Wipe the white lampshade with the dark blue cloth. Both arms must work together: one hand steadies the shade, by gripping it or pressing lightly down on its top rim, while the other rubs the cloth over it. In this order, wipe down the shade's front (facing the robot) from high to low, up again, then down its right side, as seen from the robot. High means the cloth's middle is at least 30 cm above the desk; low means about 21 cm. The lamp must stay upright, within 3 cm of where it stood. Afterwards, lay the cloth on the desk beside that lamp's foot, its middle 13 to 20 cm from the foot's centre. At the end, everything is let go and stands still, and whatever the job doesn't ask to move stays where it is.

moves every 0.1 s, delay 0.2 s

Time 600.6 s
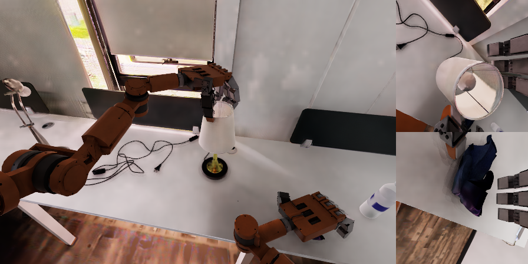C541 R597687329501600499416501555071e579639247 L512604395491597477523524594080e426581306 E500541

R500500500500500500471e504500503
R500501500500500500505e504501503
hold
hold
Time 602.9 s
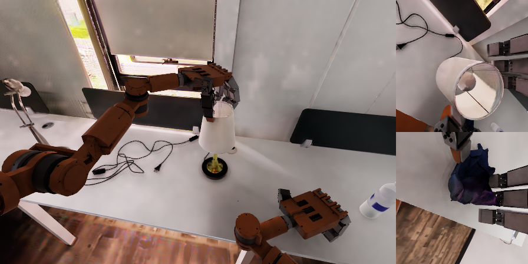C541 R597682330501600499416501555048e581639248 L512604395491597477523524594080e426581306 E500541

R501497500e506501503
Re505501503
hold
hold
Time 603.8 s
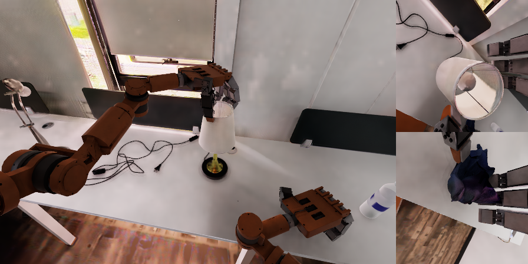C541 R597679329501600499416501555048e584640247 L512604395491597477523524594080e426581306 E500541

R484479508498479501500
R479479509497472502500
R476481510496468502500
R474482511496467502500
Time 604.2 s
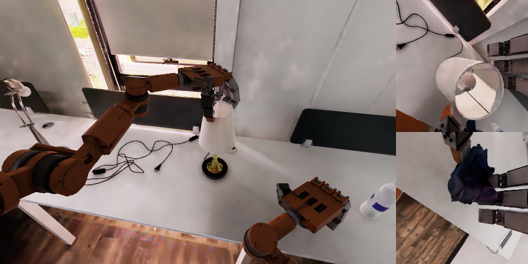C541 R591670333500600495404502528048e593641241 L512604395491597477523524594080e426581306 E500541

R473483511496466501500
R474483512496466501500
R474483512496466502500
R474482512496466502500
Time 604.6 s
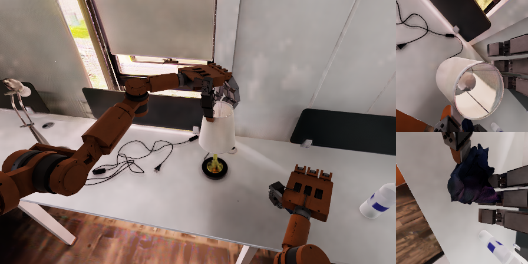C541 R579663338502599489402499479048e613640235 L512604395491597477523524594080e426581306 E500541

R473481512496466502500
R474482512496466502500
R474482512496466501500e551468526
R475480513497467501500e546464531
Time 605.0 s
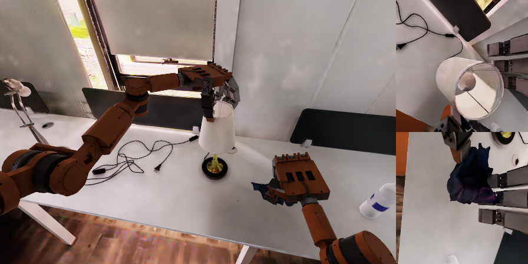C541 R568656343506598483424493435048e636631241 L512604395491597477523524594080e426581306 E500541

R472477514504471501500
R475477515511475498500
R473477514520479496500
R473475515526483495500
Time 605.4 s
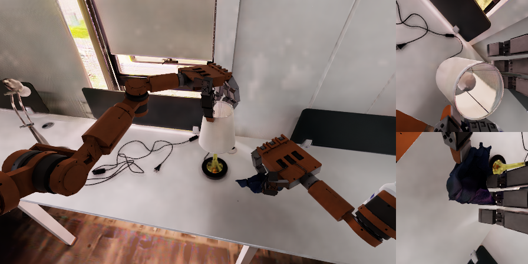C541 R556647348513599493459499409048e649622249 L512604395491597477523524594080e426581306 E500541

R472476514529485494500
R471476514530485495500
R472476514530485495500
R472477513530485495500
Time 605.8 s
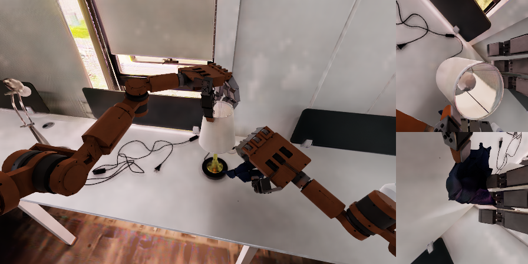C541 R544636355517591537483539410048e643626248 L512604395491597477523524594080e426581306 E500541

R471475513530485496500
R470474514530485496500
R470474514530485496500
R471473514530484496500
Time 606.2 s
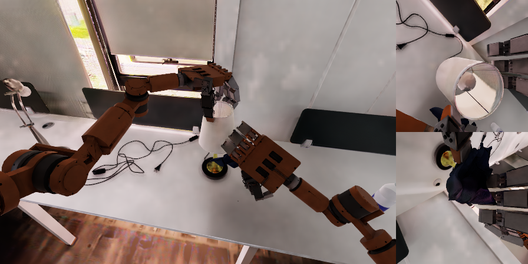C541 R533626361511565575505575434048e628633250 L512604395491597477523524594080e426581306 E500541

R474476513527486496500
R477478511524488496500e474489543
R484485508517492497500e479491531
R489490504511494499500
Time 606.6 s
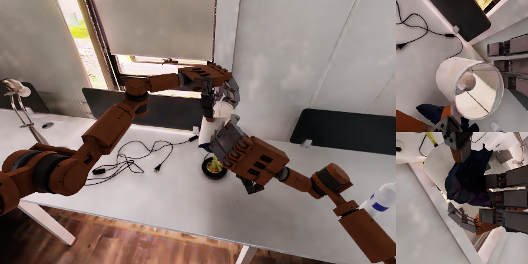C541 R522617367496530595520594472048e619632266 L512604395491597477523524594080e426581306 E500541

R495496502505497500500
R498498501
hold
hold
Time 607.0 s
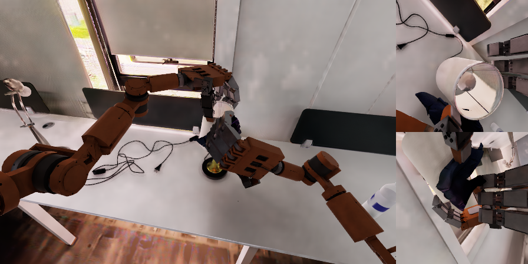C541 R520614368492520598522596482048e614630273 L512604395491597478522524594080e426581306 E500541

hold
hold
hold
hold
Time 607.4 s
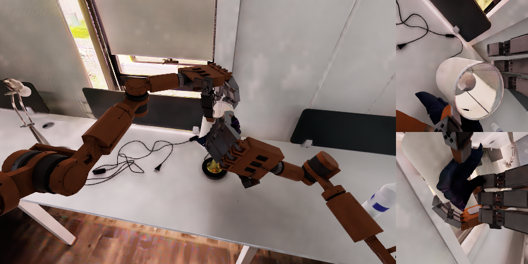C541 R520614368492520598522596482048e614630273 L512604395491597478522524594080e426581306 E500541

hold
R500501501
R500501502
R500501503500500500506
R500502504500500500506
R500502504500500500506
R500502503500500500506
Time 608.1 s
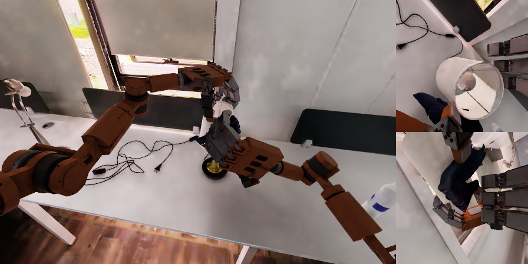C541 R520615369492520598522596482054e613629274 L512604395491597478522524594080e426581306 E500541

R500502502500500500507
R500502503500500500506
R499502503500500500505
R500501503
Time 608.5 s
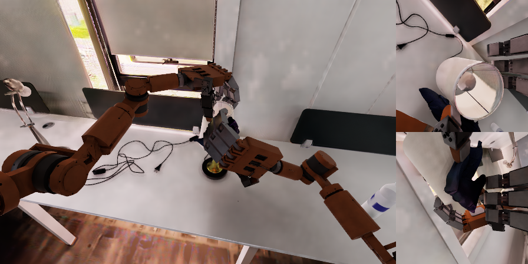C541 R520615371492521598522596482067e613629275 L512604395491597478522524594080e426581306 E500541

hold
hold
hold
hold
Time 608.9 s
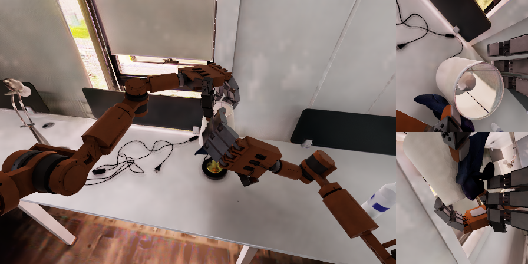C541 R520616371492521598522596482070e612629275 L512604395491597478522524594080e426581306 E500541

hold
hold
hold
hold
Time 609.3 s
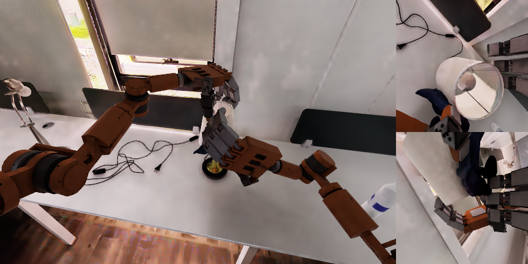C541 R520616371492521598522596482070e612629275 L512604395491597478522524594080e426581306 E500541

hold
hold
hold
hold
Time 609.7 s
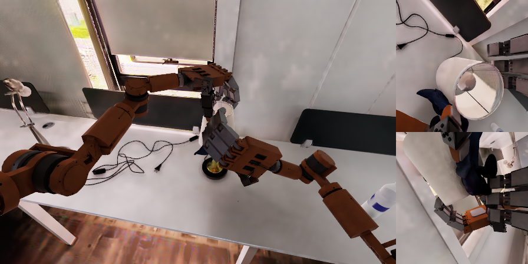C541 R520616371492521598522596482070e612629275 L512604395491597478522524594080e426581306 E500541

hold
R499500500499502499500
R499501501498504499500
R499501501497508498500
R499501501496511496500
R500502501495513496492
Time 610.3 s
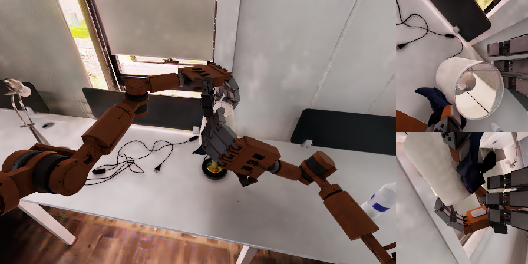C541 R519616371498523597522595478070e613630272 L512604396491597478522524595080e426581306 E500541

R500502502494513496492
R500502502495511496500
R500501501497509496495
R501503501498506498481
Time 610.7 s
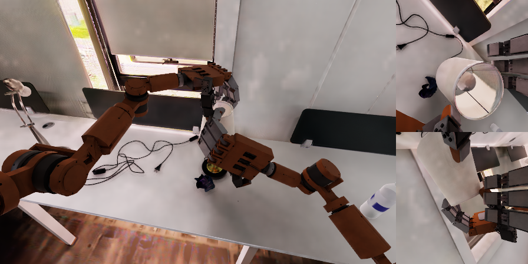C541 R518616372515529594524592468061e615633265 L512604396491597478522524595080e426581306 E500541

R502505501499503499486
R501503500
hold
hold
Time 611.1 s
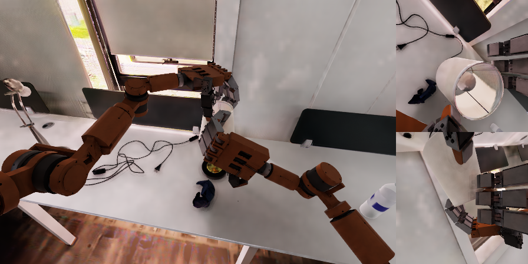C541 R519618373521530593524591465042e616634263 L511604396491597478522524595080e426581306 E500541

hold
hold
hold
hold
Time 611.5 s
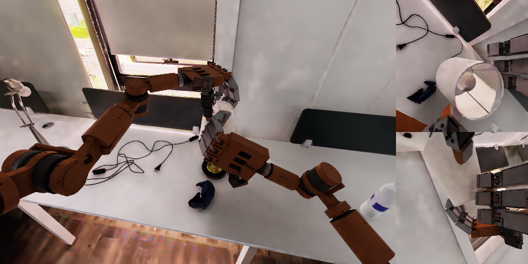C541 R519618373521530593524591465043e616634263 L511604396491597478522524595080e426581306 E500541

hold
hold
hold
hold
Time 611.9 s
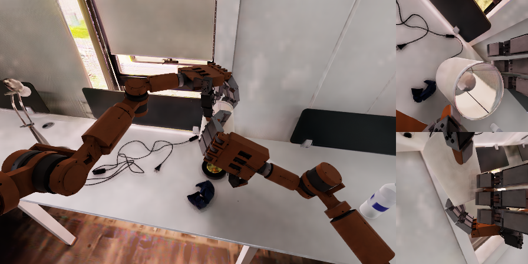C541 R519617373521530593524591465043e616634263 L511604396491597478522524595080e426581306 E500541

hold
R500499497
R499498494
R497497487
R495496481499500501500
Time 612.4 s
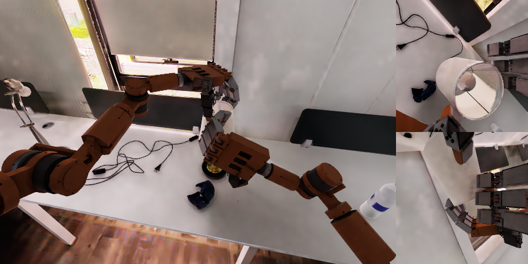C541 R519617371521530593524591465043e616634262 L511604396491597478522524595080e426581306 E500541

R492504476493500502505
R491513475488500502505
R489526477481500504514
R488536479475501506514
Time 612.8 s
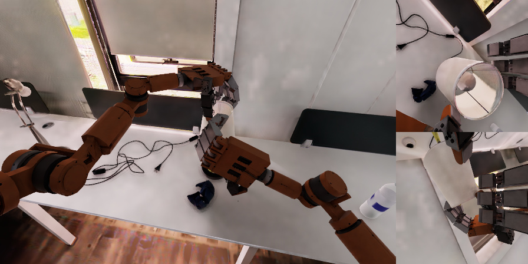C541 R516619362520540590522587456047e618635257 L511604396491597478522524595080e426581306 E500541

R486543480472501506517
R486546481471500506512
R486547482470500506517
R486547483470501507512
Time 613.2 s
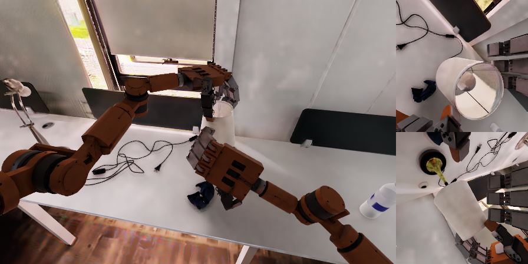C541 R510637353515574565514564424076e620636255 L511604396491597478522524595080e426581306 E500541

R487547483470501507517e503496511
R487547482469500506512
R488540486474500505517
R491535490478500504512e497497512
